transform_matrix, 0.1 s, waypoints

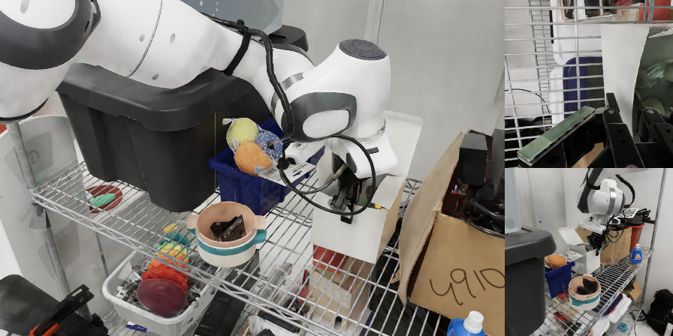R 749 -146 115, 16 2 -99, 98 7 16, 17. Camera 84 -394 672, 68 48 -55, 58 -81 0
matrix: -0.071 0.985 0.159 0.749 0.997 0.068 0.020 -0.146 0.009 0.160 -0.987 0.115; gripper: 0.017

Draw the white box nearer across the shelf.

matrix: -0.079 0.991 0.111 0.697 0.997 0.077 0.022 -0.142 0.014 0.112 -0.994 0.123
